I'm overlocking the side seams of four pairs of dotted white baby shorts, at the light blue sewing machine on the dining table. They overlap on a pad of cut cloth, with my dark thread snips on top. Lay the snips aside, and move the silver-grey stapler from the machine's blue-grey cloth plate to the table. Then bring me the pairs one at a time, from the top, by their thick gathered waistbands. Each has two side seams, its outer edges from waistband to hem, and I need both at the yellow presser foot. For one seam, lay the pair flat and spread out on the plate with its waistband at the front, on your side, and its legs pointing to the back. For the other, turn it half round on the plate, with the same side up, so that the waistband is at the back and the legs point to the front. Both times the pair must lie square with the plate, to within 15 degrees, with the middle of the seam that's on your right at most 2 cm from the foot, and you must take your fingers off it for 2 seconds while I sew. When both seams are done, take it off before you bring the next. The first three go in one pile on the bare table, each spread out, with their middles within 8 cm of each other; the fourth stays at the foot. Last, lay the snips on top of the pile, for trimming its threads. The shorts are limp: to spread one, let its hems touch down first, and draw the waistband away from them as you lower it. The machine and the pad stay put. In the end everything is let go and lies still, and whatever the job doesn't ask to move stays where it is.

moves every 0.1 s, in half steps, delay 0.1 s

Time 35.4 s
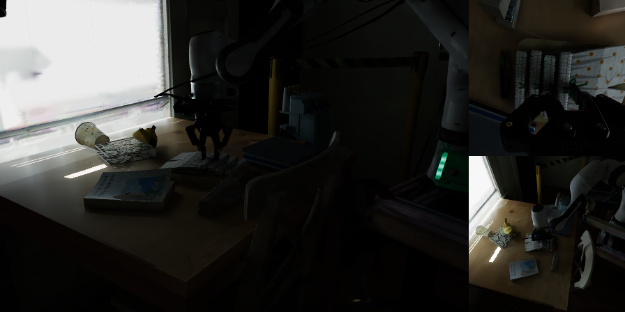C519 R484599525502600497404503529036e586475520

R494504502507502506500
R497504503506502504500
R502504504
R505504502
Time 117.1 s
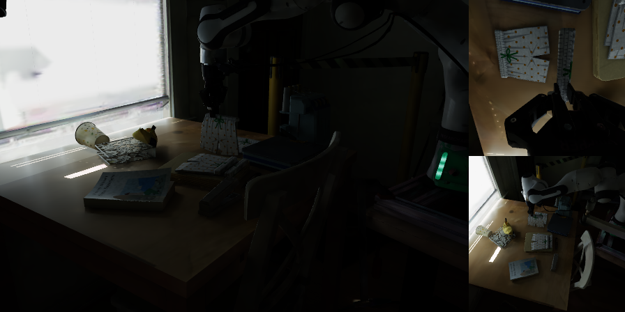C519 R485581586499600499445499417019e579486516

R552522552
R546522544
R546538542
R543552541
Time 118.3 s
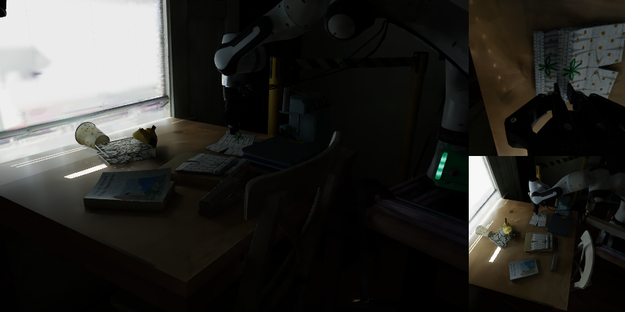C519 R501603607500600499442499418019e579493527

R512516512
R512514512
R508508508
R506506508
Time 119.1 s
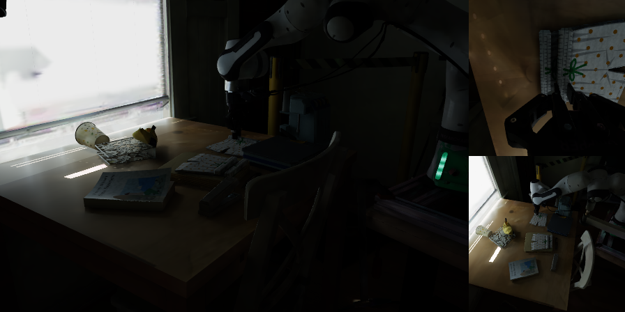C519 R504608610499600499442499419019e579495529

R500500506
R499498503
R498496501
R498496501
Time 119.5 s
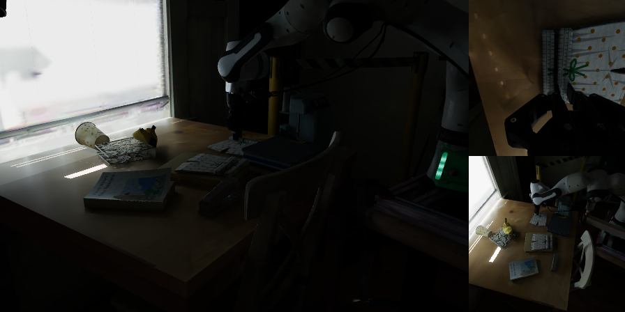C519 R504609610500600499442499419019e579496530

R498496501
R499496503
R501496502
hold
hold
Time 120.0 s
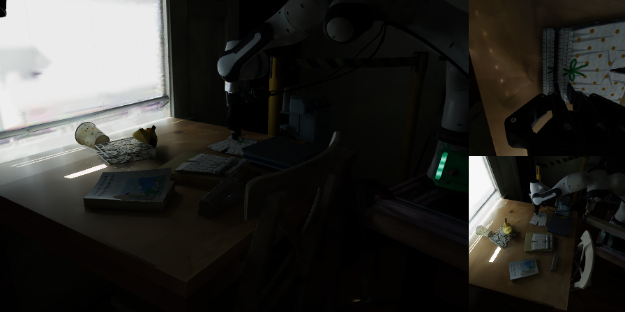C519 R504608611500600499443499418019e579496530

hold
hold
hold
hold
R501500497500502500520
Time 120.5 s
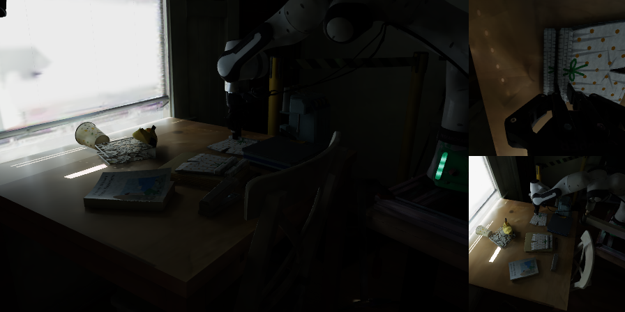C519 R504608611500600500444500417019e579496530

R501500497500502500520
R501498497500502500519
R501498497500502500511
R501474493500506500500
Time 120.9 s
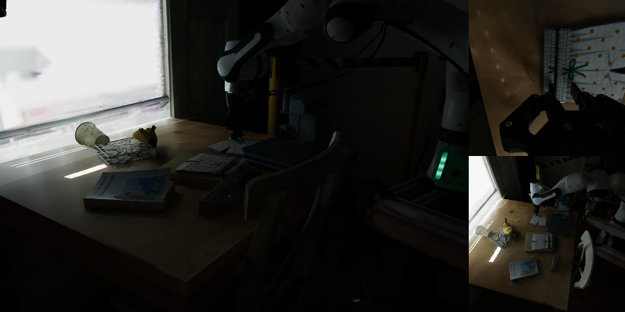C519 R504608611500600500444500417037e579495530

R501450487500508500500
R498434458500520500500
R499422429498532501500
R505426403497540499500
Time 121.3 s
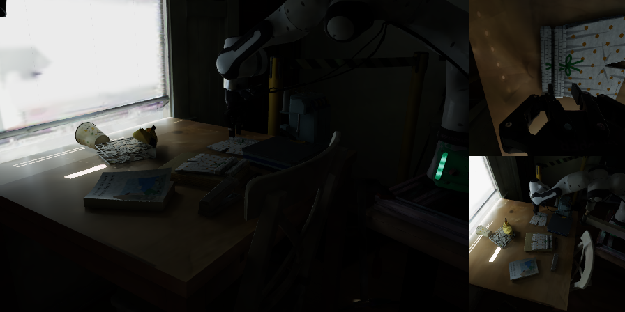C519 R502604610499600502440501420038e579494528

R510434388495544498500
R517448400495540498500
R522456402493540499500
R523460404494542500500
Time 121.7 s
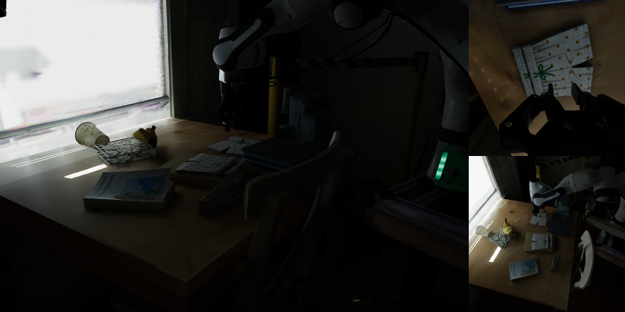C519 R499596597500600502426502433038e579486518

R522466417494538500500
R519468410494540502500
R514472403494544502500e531440450
R511476413497540503500e530446457
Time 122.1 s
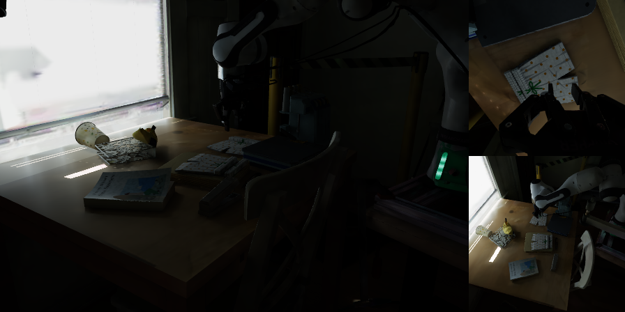C519 R499593585501600502415502447038e581480510

R510478409497540503500
R511482407497540503500
R513484417499538503500
R513486412499538503500
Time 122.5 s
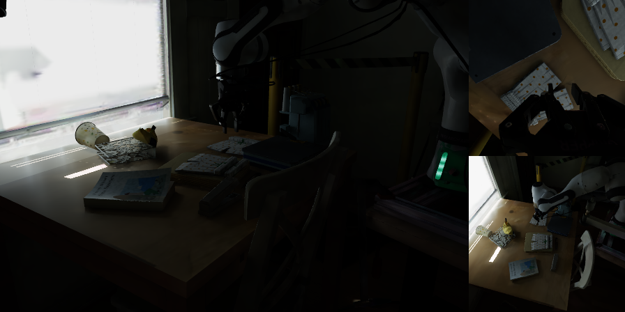C519 R498592572501600501407501464038e583476504

R512486410499542503500
R512488419499538503500
R510488414497540503500
R508490410497542503500
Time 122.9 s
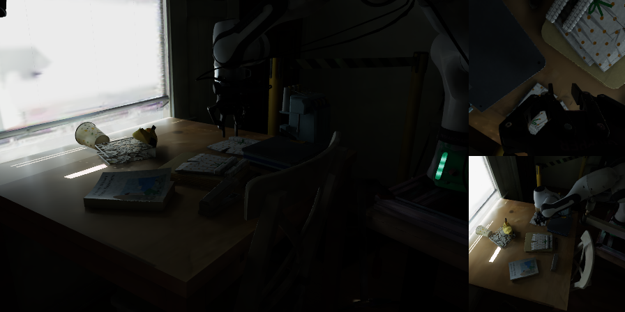C519 R498592559502600502402502481038e585474496

R507490419495538504500
R505490413496540506500
R506492411496542506500
R506492420496540506500
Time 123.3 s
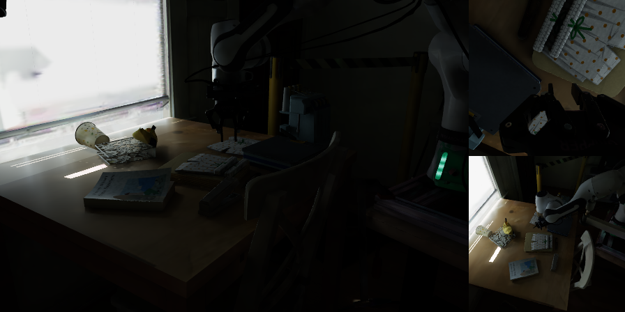C519 R497592547502600502400502499038e586472490

R506492422496538506500e528474473
R506492430495536504500e526474478
R506492437495532504500
R507492445495528504500
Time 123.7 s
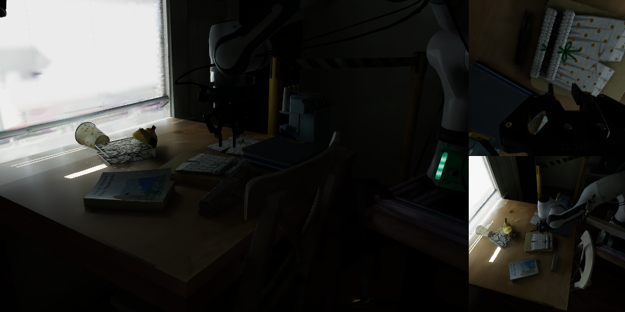C519 R496593536502600502401501515038e588472485

R508492456495522504500
R508492462495518504500
R508490468495516504500
R507490471495516504500
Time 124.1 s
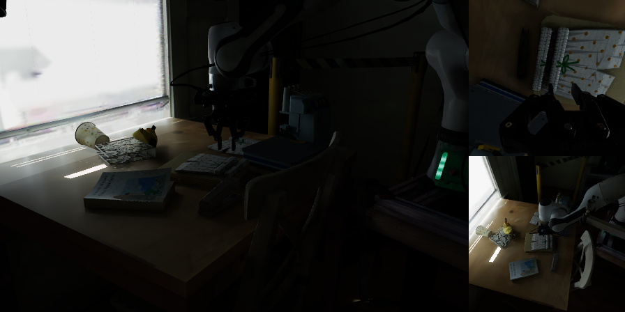C519 R496593530502600503403501524038e589471482

R508490473495514504500
R508488473495514504500
R508488473493514505500
R508488477493512505500
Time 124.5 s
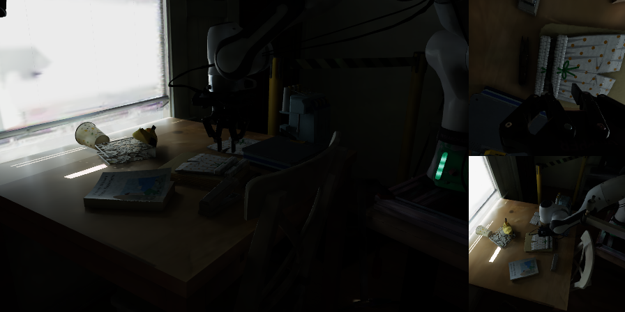C519 R496593527502600503404501529038e590471481

R508488484493510505500
R509488490495508504500
R508488492495506504500
R508488492495506504500
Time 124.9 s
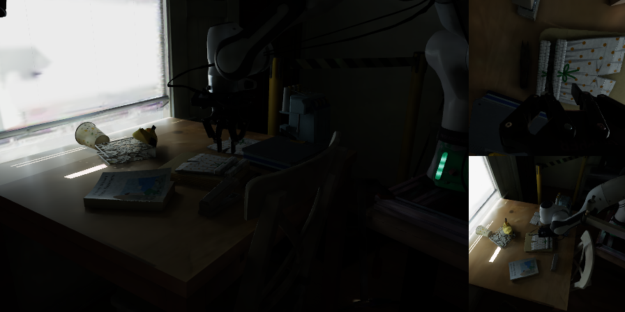C519 R496593526502600502405501531038e590471480

R508488492495506504500
R508488492495504504500
R506492493
R504494494
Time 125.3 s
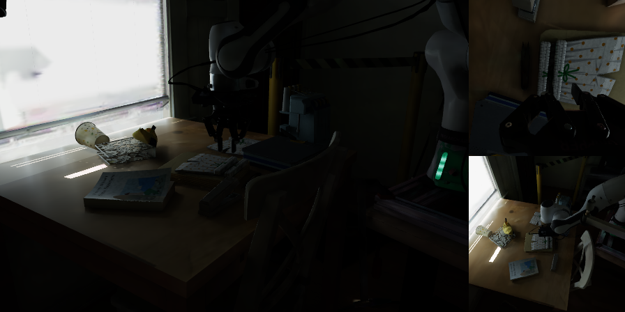C519 R496592525501600501406500533038e591470480

hold
hold
hold
R497504503
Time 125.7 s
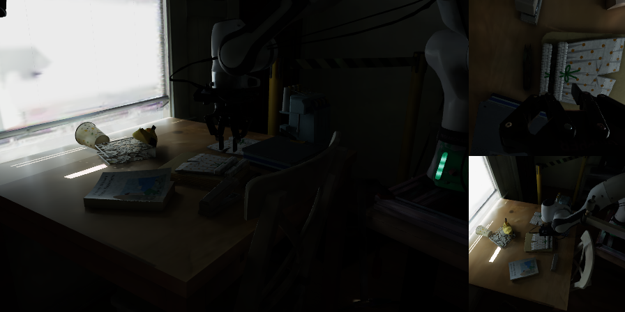C519 R497591524500600500406500534038e592469480

R497504503
R497504503
R497504503
R497504503
R497504503
R497504503
R497504503
R497504503
R497504503
R496502502
R496502502
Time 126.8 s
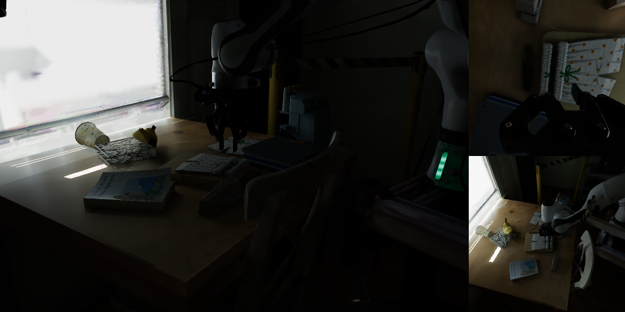C519 R497592524500600500406500533038e592469480

hold
hold
hold
hold
hold
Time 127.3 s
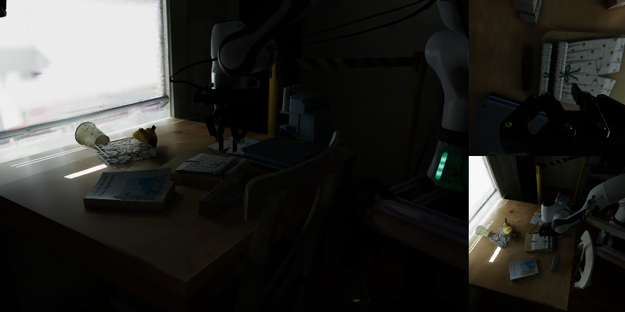C519 R497592525500600500406500533038e592469480

hold
hold
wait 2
R497514488499504498500
R494526481499508498500
